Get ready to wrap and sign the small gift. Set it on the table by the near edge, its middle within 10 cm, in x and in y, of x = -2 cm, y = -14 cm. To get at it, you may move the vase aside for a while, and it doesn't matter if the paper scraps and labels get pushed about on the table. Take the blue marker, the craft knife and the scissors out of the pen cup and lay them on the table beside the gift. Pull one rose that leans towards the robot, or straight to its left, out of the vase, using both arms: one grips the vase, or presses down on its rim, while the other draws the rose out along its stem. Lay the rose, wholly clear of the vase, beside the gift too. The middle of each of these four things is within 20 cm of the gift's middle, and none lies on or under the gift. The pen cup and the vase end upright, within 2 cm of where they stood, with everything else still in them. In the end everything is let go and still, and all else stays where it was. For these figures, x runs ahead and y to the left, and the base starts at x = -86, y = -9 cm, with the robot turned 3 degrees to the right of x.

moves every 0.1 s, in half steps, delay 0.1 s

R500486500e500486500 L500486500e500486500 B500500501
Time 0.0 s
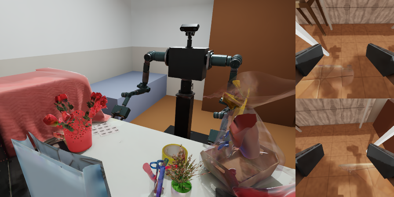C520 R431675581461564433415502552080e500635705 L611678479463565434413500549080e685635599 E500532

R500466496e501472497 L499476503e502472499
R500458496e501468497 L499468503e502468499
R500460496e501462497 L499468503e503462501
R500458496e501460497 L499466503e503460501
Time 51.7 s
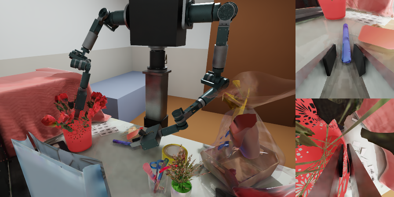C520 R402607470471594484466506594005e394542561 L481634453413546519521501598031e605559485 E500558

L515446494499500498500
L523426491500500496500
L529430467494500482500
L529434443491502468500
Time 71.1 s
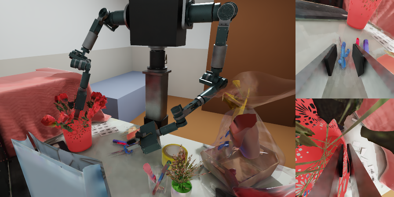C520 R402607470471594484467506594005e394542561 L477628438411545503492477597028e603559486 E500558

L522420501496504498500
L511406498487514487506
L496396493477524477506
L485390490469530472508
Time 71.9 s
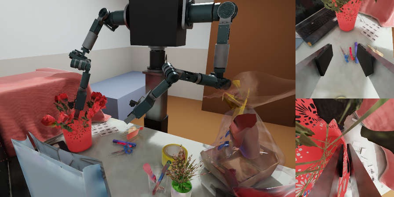C520 R402607470471594484467506594005e394542561 L478589437434575511522505597045e598556470 E500558

L473394486467532471506
L456414496472526477506
L441432502478520483500
L425456514488512491500
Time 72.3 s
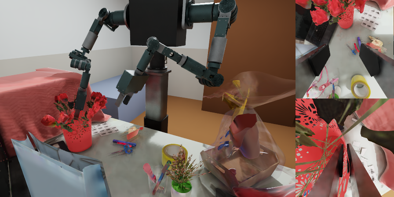C520 R402607470471594484467506594005e394542561 L471570436453588504545519587055e578546451 E500558

L414478520495504496500e427454478
L425486523e443460482
L441494518
L459496513
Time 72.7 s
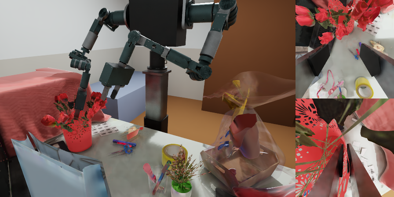C520 R402607470471594484467506594005e394542561 L455566440457590503549521585056e563537447 E500558

L473498509
L489498504e497488488
Le504492486
hold
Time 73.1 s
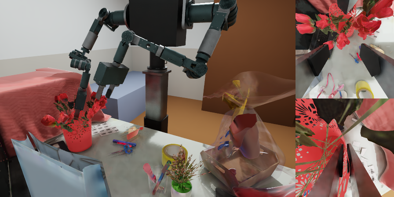C520 R402607470471594484467506594005e394542561 L450566442457590503549520585056e559535447 E500558

hold
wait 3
L492512498500502500500
L484526496
L478538494500502500500
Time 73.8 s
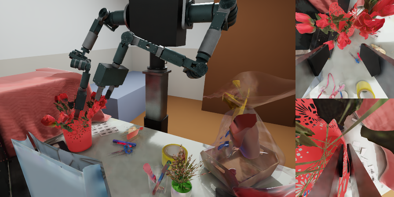C520 R402607470471594484467506594005e394542561 L449568441457590503549521584056e559534446 E500558

L476544495
L478542499
L482538501500502500500e495494496
L482536501e495492496
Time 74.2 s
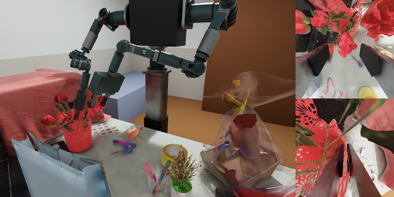C520 R402607470471594484467506594005e394542561 L443576441456590504550521584056e557534447 E500558

L483538499
L487528501
L489522502
L494510501500500500495
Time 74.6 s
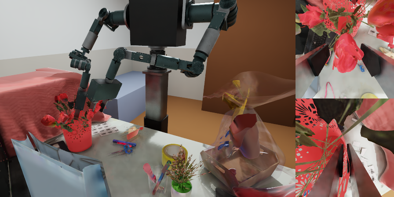C520 R402607470471594484467506594005e394542561 L440584441457590504551521584056e556533448 E500558

L500502500500500500495
L500500500500500500490
L500500500500500500490
L500498500500500500490
